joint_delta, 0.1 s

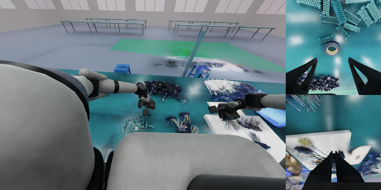R joints -68 79 -93 -88 -3 9 -47, 347 -493 142, -2 -18 -98, 99 -10 0, 7. L joints -60 24 -84 -81 -53 -30 -51, 452 31 72, 9 -1 -100, 9 100 0, 88. Torso joints 640. Base. Camera 61 62 650, 69 0 -73, 2 -100 1

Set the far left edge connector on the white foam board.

R505497501505500500505493 L504500501500500511495502 B500500500
